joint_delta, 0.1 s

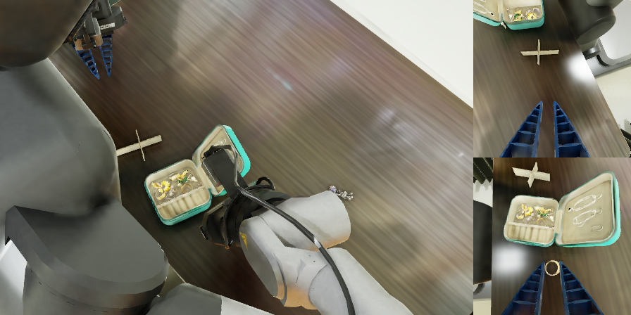R joints -55 -65 90 -117 120 -27 76, 240 -67 65, 3 55 -83, 100 -5 0, 20. L joints -14 74 -31 -105 -81 -69 4, 224 269 104, -18 -47 -86, -94 34 0, 15. Camera 32 -357 955, 28 35 -89, 78 -62 0

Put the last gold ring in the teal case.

R577555437450672407663494 L500500500500500500500501
